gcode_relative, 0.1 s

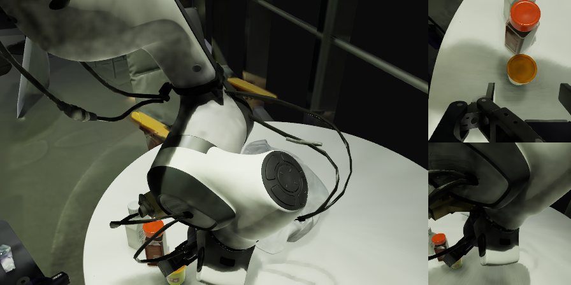R 398 -14 123, 0 56 -83, 100 0 0, 72. Camera 134 -377 648, 58 62 -53, 73 -68 0

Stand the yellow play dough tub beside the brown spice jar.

M2
